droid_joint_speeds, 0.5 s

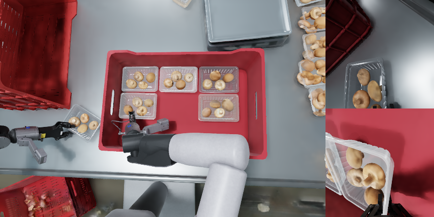R joints 84 18 -119 -99 -117 -45 16, 423 54 33, 46 31 -83, -88 3 -47, 7. L joints -32 77 62 -78 6 -50 -35, 360 335 37, 18 -62 -76, -73 43 -52, 25. Camera 304 -201 937, 17 12 -98, 2 -99 -12

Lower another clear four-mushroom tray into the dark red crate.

[0.00, 0.00, 0.00, 0.00, 0.00, 0.00, 0.00, 0.94, 0.01, -0.03, 0.00, 0.01, 0.03, 0.03, 0.02, 0.63]
